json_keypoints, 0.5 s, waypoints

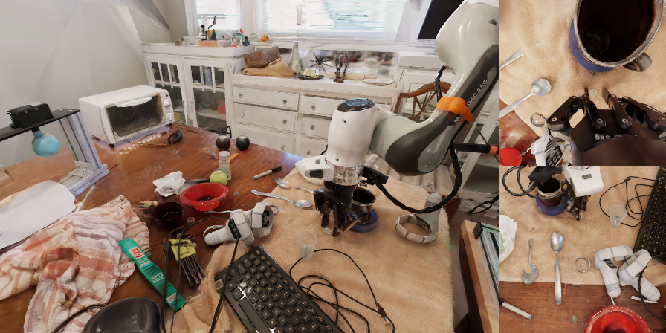R 446 12 21, -1 1 -100, -88 48 2, 35. Camera 381 537 512, 45 -73 -52, -85 -52 -1
{"arm": {"points": [447.7, 11.4, 140.9, 470.0, -1.0, 20.5, 422.0, 25.4, 21.3]}}

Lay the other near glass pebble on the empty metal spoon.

{"arm": {"points": [449.9, 13.2, 131.2, 458.3, 8.3, 11.1, 440.7, 18.4, 11.2]}}
